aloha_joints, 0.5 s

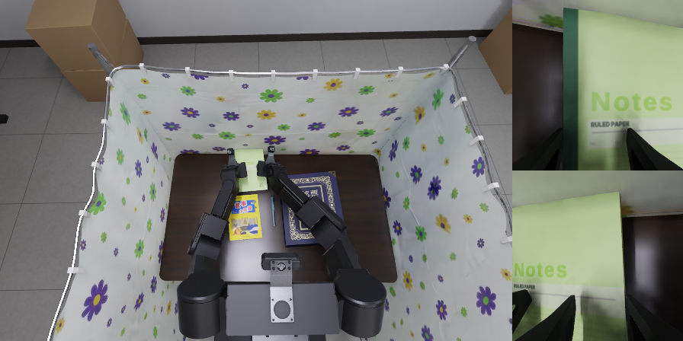R joints -42 2 50 -62 -57 -34 43, 578 33 65, 52 34 -78, 8 -93 -35, 40. L joints 31 -8 -25 71 29 25 -61, 571 144 58, 52 -13 -84, 6 -98 20, 51. Camera 26 51 1289, 40 1 -92, -1 -100 -1
[0.536, -0.147, -0.443, 1.234, 0.511, 0.436, -1.059, 0.51, -0.729, 0.030, 0.879, -1.077, -0.989, -0.597, 0.743, 0.40]

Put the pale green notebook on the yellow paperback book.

[0.277, -0.233, -0.443, 1.607, 0.454, 0.544, -1.144, 0.51, -0.542, 0.085, 0.970, -1.442, -0.891, -0.814, 0.792, 0.39]
